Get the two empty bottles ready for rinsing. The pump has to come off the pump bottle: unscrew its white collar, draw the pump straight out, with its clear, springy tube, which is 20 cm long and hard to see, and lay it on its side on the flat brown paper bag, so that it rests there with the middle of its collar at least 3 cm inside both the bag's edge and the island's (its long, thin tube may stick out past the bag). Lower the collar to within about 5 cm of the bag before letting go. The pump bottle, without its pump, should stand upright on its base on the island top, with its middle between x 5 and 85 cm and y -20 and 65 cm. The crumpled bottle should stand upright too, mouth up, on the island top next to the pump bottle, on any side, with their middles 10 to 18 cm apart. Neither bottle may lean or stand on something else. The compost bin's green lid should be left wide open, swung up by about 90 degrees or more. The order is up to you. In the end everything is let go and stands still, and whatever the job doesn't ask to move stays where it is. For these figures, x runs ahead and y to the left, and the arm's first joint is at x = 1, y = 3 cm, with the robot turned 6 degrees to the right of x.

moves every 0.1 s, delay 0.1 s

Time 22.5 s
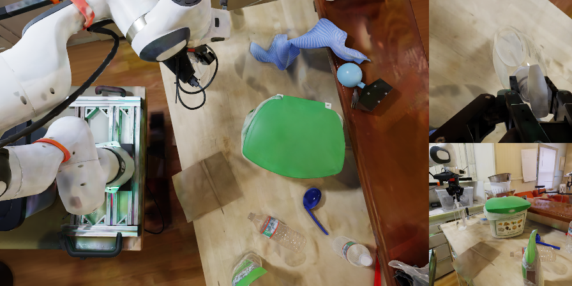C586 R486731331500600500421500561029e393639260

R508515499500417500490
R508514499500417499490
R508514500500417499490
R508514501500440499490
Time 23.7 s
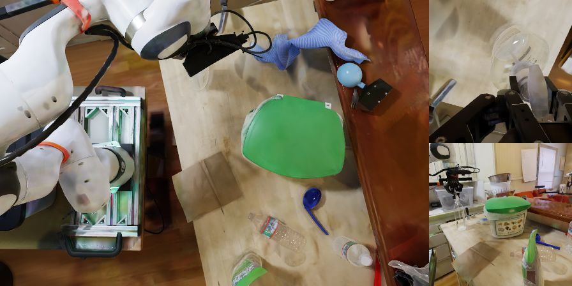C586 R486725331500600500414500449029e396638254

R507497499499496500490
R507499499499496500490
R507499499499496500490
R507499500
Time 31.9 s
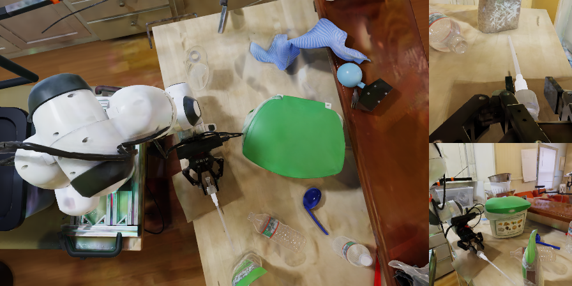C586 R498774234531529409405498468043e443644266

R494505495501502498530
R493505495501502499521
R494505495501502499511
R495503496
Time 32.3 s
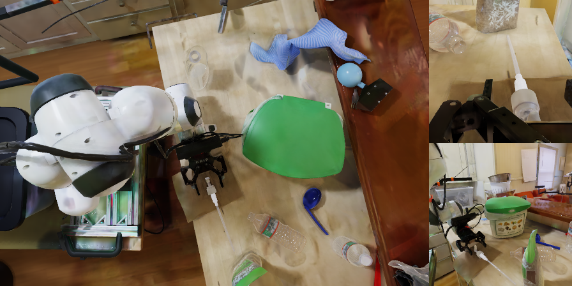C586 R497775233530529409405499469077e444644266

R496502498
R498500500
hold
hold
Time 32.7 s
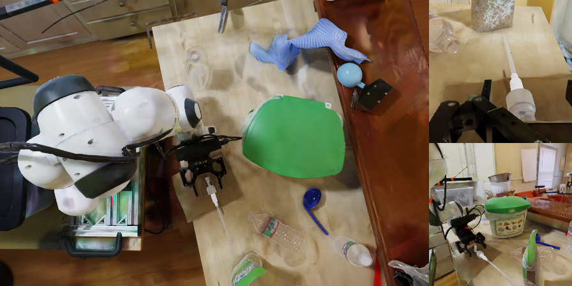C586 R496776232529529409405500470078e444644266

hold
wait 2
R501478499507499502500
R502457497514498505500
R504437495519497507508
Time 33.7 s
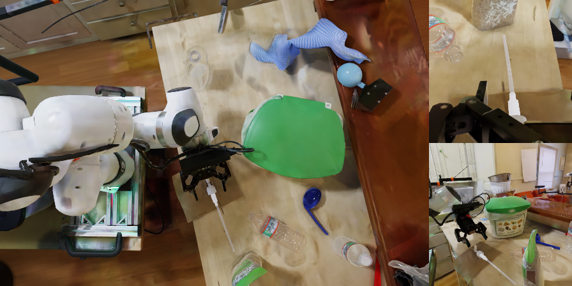C586 R499760229525551417405495468087e409637261

R520457485523491504500
R517477487520491506500
R511493494514494506500
R512498497512495506500
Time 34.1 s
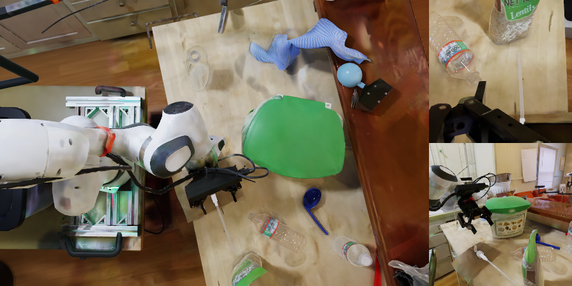C586 R505745223529565430408500461088e386641257

R515499499511495505500
R517497498511495505500
R517497496510496504500
R516497496510496504500
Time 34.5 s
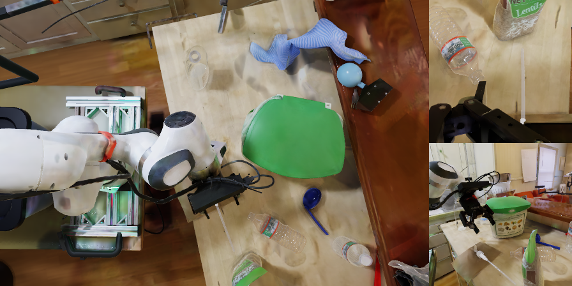C586 R507744221530571436410499457088e385641256

R516498497509497504500
R516499498509497504500
R516499498509497504500e513496488
R515500499508497503500e513496488
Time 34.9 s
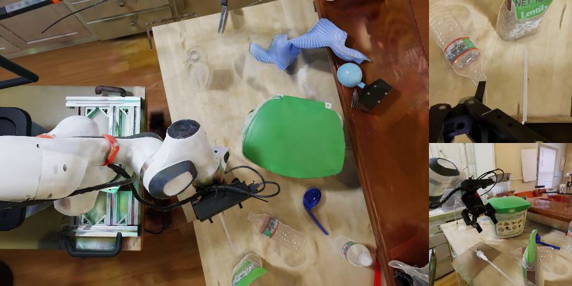C586 R509743219529574440410499456088e385641254

R513501501507497503500
R512502505506497502500
R511502507505498502500
R510502507505498502500
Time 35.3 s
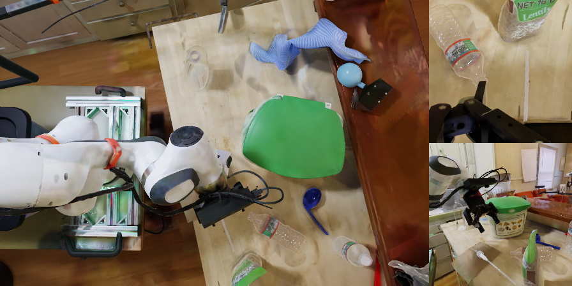C586 R510743218529576442411499455088e386641253

R509502507505498502500
R509502506505498502500
R508501505504498501500
R506501503
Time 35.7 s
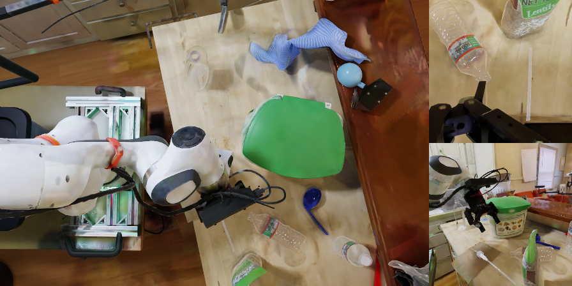C586 R511743219529578444411500454088e387640252

R503501501
hold
hold
hold
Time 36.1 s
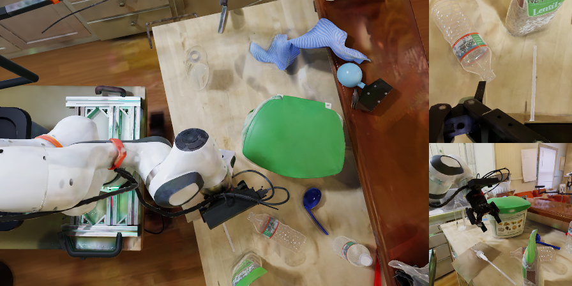C586 R513743219529579446412500453088e388640251

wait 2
R500499501e499500499
R503499502501499500500e500500495
R508499504503497501500e502500489
R513499506506494501500e505500482
R519500507508492502500e509500476
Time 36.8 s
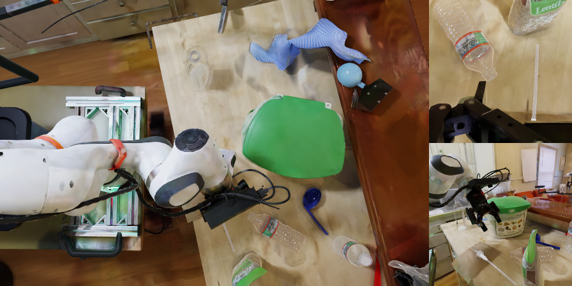C586 R514743220530580448413500451088e389640249

R523502506509490502500e514500471
R527504506509488503500e520500468
R529507504510487504500e525500466
R531510502509486504500e529501466
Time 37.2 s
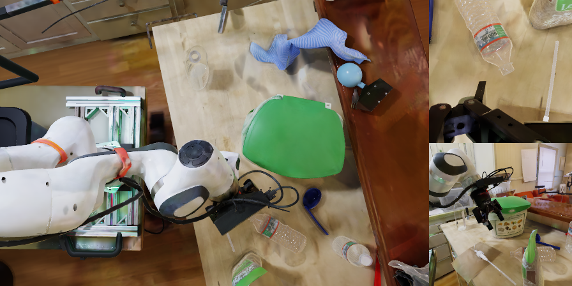C586 R520744222533585459418504443088e391640241

R532513499508486505500e533502467
R533516496507486505500e536502470
R532518492506486505500e539503474
R532520488504486505500e539503478
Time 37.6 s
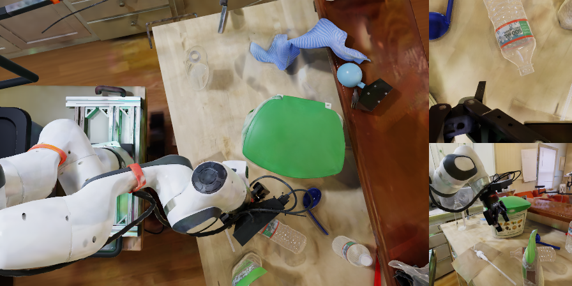C586 R528747222534590473427507432088e399641230

R530520484502486504500e539503483
R528520481500486504500e538504487
R526519480499487504500e536503491
R523518479497488503500e534503494
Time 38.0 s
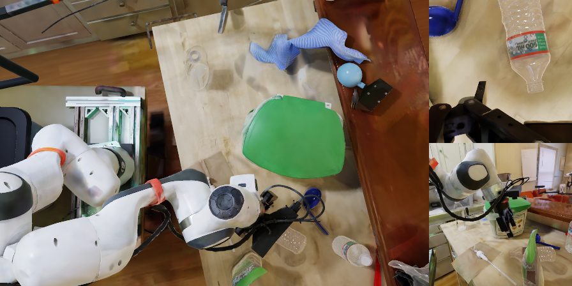C586 R535754217533592481437506423088e409643224

R521515479496490503500e531502498
R518512480496491502500e527502500
R516509482496492502500e522501502
R513506486496494501500e518500504
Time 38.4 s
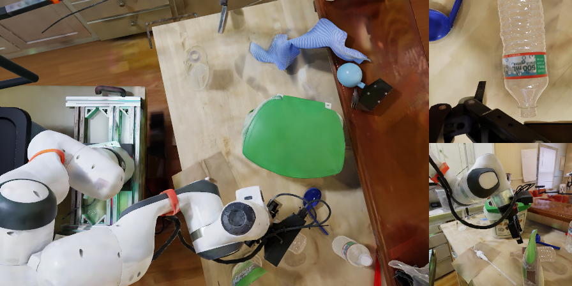C586 R541759210532593482445503416088e417644221

R509504491497496501500e513499505
R506501496498498500500e508499505
R503500500
R502500502
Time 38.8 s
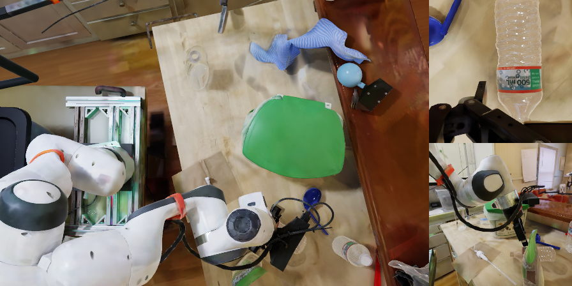C586 R543760206532593481448501414088e421644221

R501501502
R501501502
R500501502
hold
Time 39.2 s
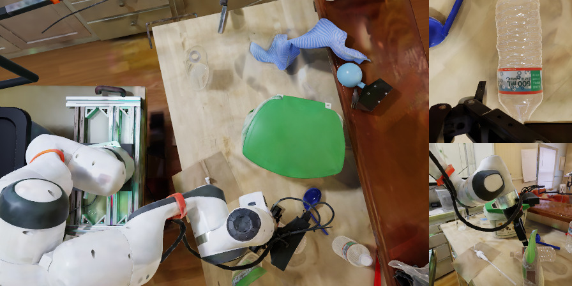C586 R544760206532593481449501414088e421644222

hold
hold
hold
hold
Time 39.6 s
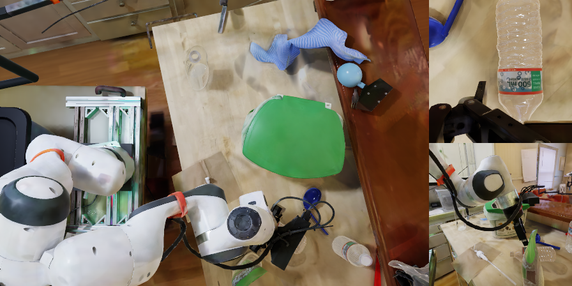C586 R544760206532593481449500414088e422644222

hold
R500512500
R501523500500499500500
R502533499
R502536498499498500500
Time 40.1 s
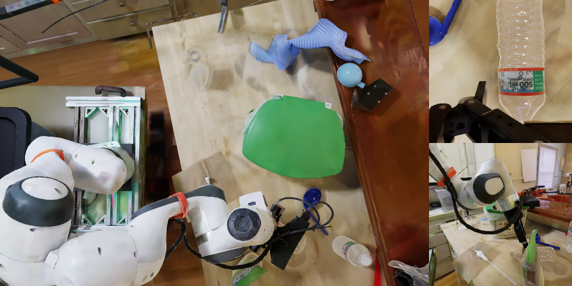C586 R544764206532593482449501414088e424644222

R504536498
R506535497
R508532498
R508529499
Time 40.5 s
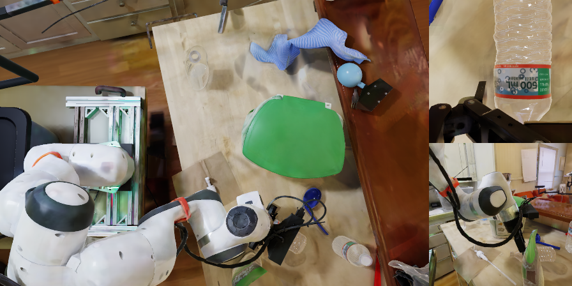C586 R543774205532593480451498413088e430647220

R508523500
R508518500
R508512500
R507507500
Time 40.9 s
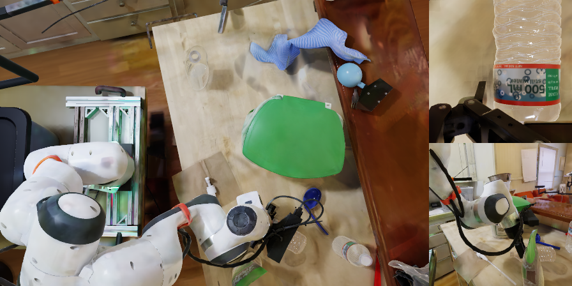C586 R543780205532593481451499413088e433650216

R507504500501501499460
R506503500500501499460
R505503500500501499460
R505504501500501499460
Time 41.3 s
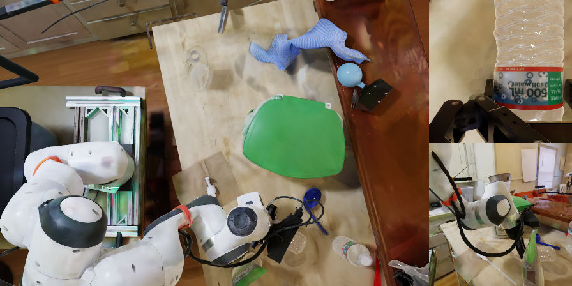C586 R544780205532593482451500413069e434651214

R504504500500501499460
R502505500500500500460
R500504500500500501460
R499504500500500501460
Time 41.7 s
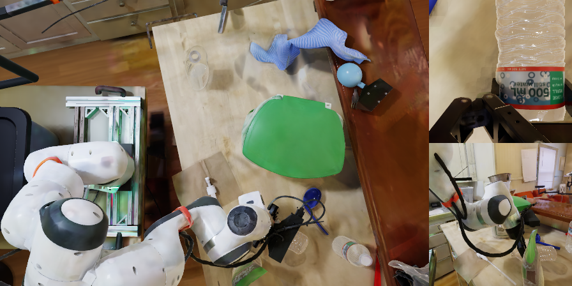C586 R546780205534592481451500413063e434652213

R498504500
R497504500
R497504500
R497504500
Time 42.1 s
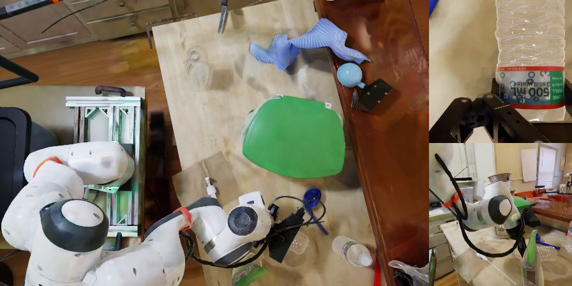C586 R546780205534592481451500413063e434652213

R500491514506505504490
R503477527512510507490
R496468536517513511490
R487461538518513513490
R476461534518512514490
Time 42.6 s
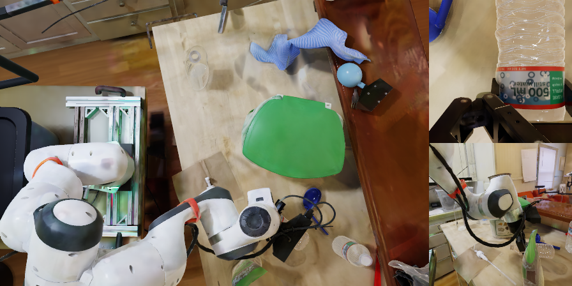C586 R547776212526596489441506420063e432651213

R468463531519511514490
R461464531520510514490
R457464533521510513490
R453462537522509513490
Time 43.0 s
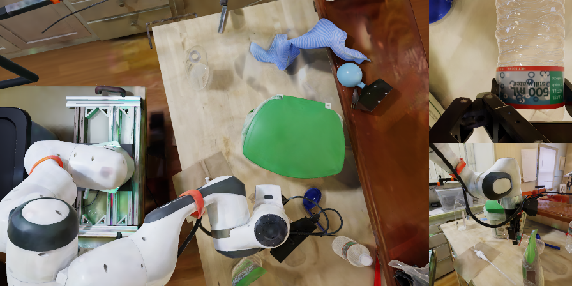C586 R539765221511599503428510431063e424649213

R450461540523509513490
R452465540522507512490
R454469540521507511490
R457473539519507510490
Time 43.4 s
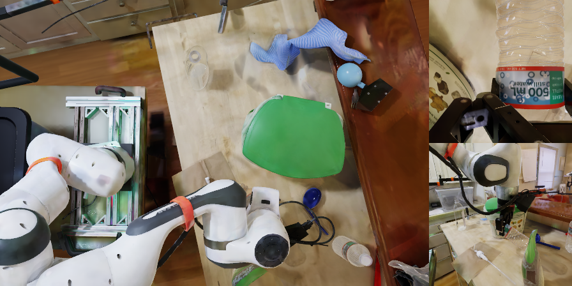C586 R527754229500598521420513441063e414651209

R457476541518507510490
R457477543517506509490
R457477543517506509490
R457478545517506509490
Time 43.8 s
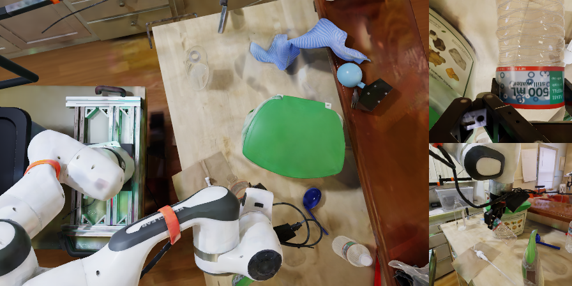C586 R517747238494593537415514450063e406654204

R457479546518506509490
R458480546517506509490
R459482548518507509490
R460484549518507509490
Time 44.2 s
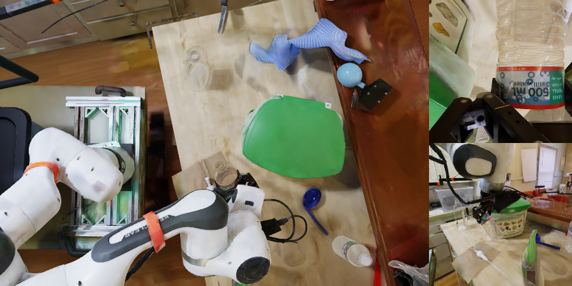C586 R508741248490585551410514458063e399658201

R462486549517507509490
R464488551517506509490
R465490553518507509490
R468492551517507509490
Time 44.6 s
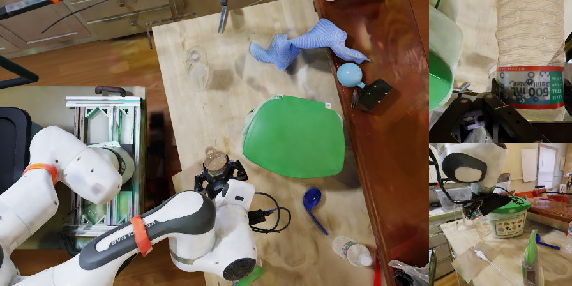C586 R500737260487575565407513466063e392662198

R471496552517508508490
R475499554517509507490
R478501552516509507490
R481507553516509507490
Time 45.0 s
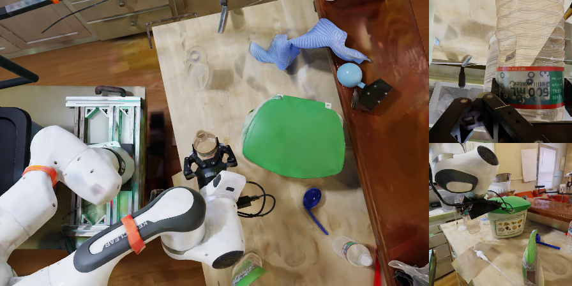C586 R493735273485563577404510474063e389667195

R484512552516509507490
R486516553517510508490
R489522551516509508490
R491525547514508508490
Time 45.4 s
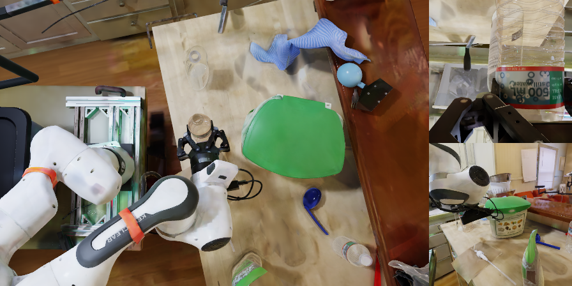C586 R489738287488550586402506483063e389670192

R494526541511507507490
R495524534509506505490
R497518524506505503490
R497518514504504501490
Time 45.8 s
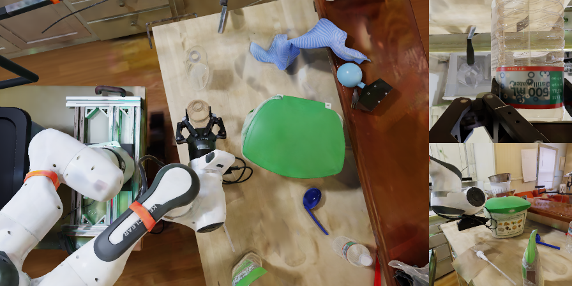C586 R488744298490540591401500489063e395674188

R498517507502503499490
R498518503502502498490
R497518502
R497517502e507489506
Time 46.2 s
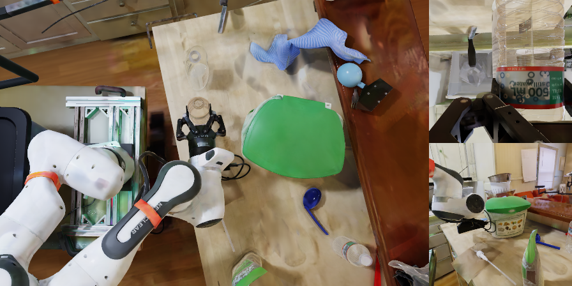C586 R488747300491537592400499490063e399675187

R497516503e507487507
R497517502
R497520502
R496519501
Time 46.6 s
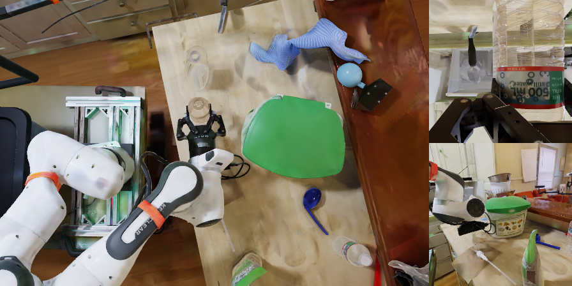C586 R488749300491535593400499490063e400675186

R496517501
R497514500
R497513500497501499490
R497512500
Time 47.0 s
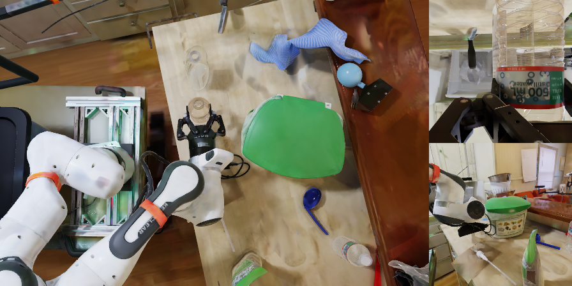C586 R488750300491535593400499490063e401675186

R497512500
R496511500
R497508500
R498504500
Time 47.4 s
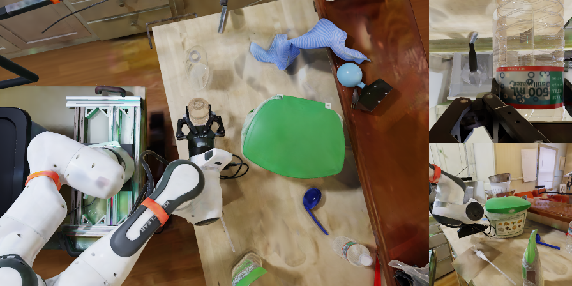C586 R488753300492536593400499491063e402673187

hold
R500498500
R500497500
R500497500
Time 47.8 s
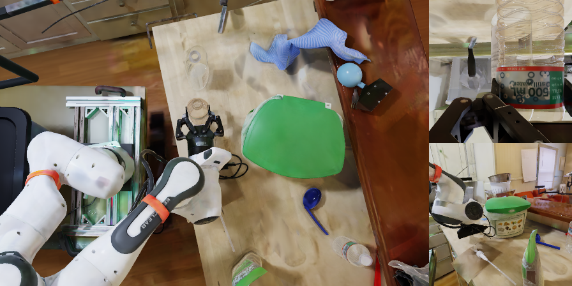C586 R487754300491538592400500491063e403671189

R501497500
R500497499
R500498499
R500498499
R500498500
R500498500
R500498501
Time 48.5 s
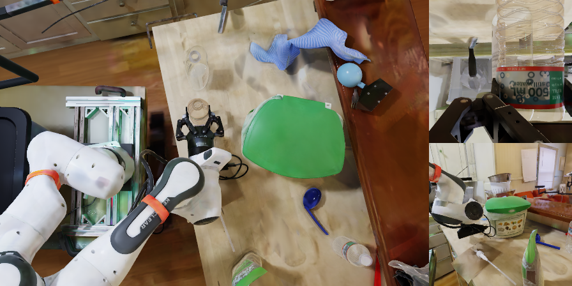C586 R487754300492538592400500491063e402671189

R499498501
R499498501
hold
hold
hold
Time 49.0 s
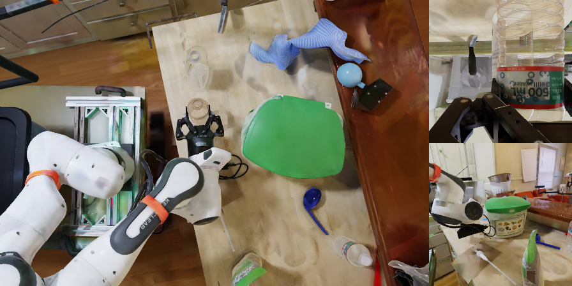C586 R487753300492538592400500491063e402671188

hold
hold
R500501500500500501525
R500501500500500501525
R500501500500500501525
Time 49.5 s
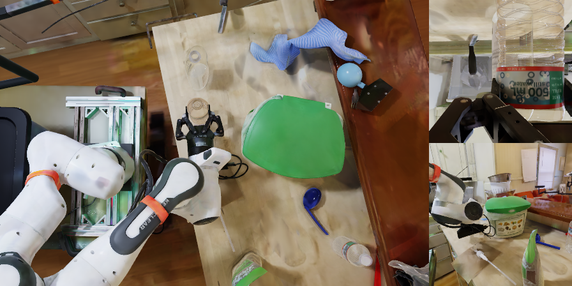C586 R487753300492538592400500491066e402672188

R500501500500500501518
R500501500500500500509
hold
hold
